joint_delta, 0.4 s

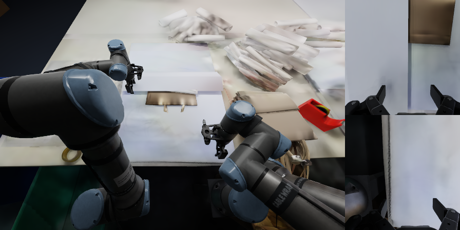R joints -50 -57 -145 -74 95 -50, 226 -236 99, -14 0 -99, 99 -2 -14, 88. L joints -82 -119 -93 -58 90 99, 648 238 65, 0 0 -100, -100 2 0, 87. Camera 74 -7 751, 47 -2 -88, -3 -100 1

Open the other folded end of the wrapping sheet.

L500493505502500500443
